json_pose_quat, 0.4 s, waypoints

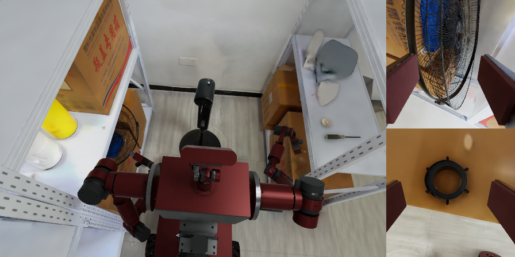R 493 -677 640, 7 -49 -87, -99 -16 1, 72. L 297 430 746, 48 82 -33, -2 38 92, 52. Camera -175 37 2082, 46 2 -89, 8 -100 2
{"right": {"position": [0.493, -0.677, 0.640], "rotation": [0.169, 0.736, -0.627, 0.193], "gripper": 0.072}, "left": {"position": [0.297, 0.430, 0.746], "rotation": [0.210, 0.127, 0.805, 0.540], "gripper": 0.052}}

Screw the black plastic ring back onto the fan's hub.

{"right": {"position": [0.497, -0.695, 0.607], "rotation": [0.170, 0.735, -0.628, 0.192]}, "left": {"position": [0.297, 0.432, 0.744], "rotation": [0.210, 0.128, 0.805, 0.540]}}
